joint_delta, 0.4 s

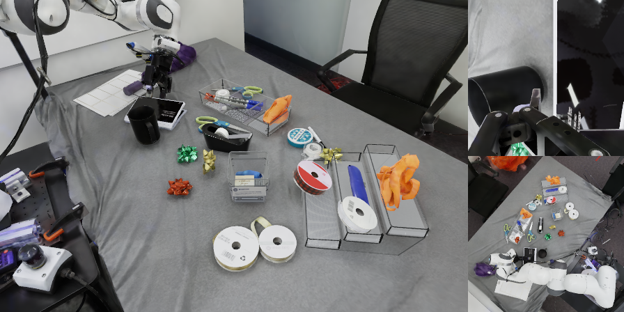R joints 29 70 -6 -50 -4 77 76, 545 216 58, -54 -42 -72, 58 43 -69, 84. Camera 274 -721 606, 39 63 -67, 82 -57 -5

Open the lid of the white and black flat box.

R500483500486498481496501
